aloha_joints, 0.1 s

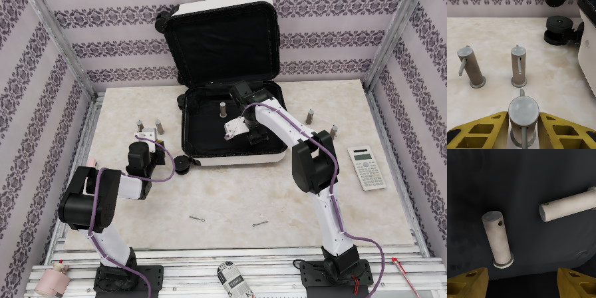R joints 28 131 118 -61 14 -79, 467 -99 96, 35 -10 -93, 91 27 31, 51. L joints -6 100 32 45 -5 -4, 433 256 80, 92 -4 -39, -4 -100 1, 20. Camera -174 -15 977, 54 3 -84, -2 -100 -4
[-0.096, 1.753, 0.561, 0.792, -0.092, -0.064, 0.21, 0.481, 2.281, 2.062, -1.064, 0.252, -1.375, 0.54]

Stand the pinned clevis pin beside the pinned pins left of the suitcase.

[-0.108, 1.805, 0.650, 0.772, -0.167, -0.082, 0.00, 0.476, 2.285, 2.065, -1.065, 0.251, -1.371, 0.55]
